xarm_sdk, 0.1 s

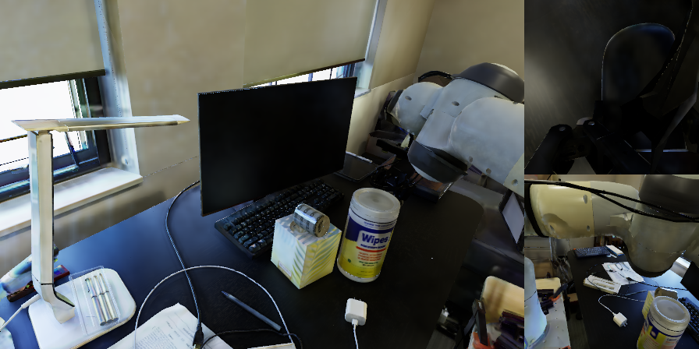R 450 -473 36, 19 47 -86, 84 -53 -10, 71. Camera 235 516 616, 50 -72 -48, -80 -60 7
arm.set_servo_cartesian([450.3, -472.9, 36.2, -173.4, -29.9, 54.7])
arm.set_gripper_position(684)

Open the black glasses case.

arm.set_servo_cartesian([451.0, -472.0, 36.9, -173.9, -29.7, 55.5])
arm.set_gripper_position(530)
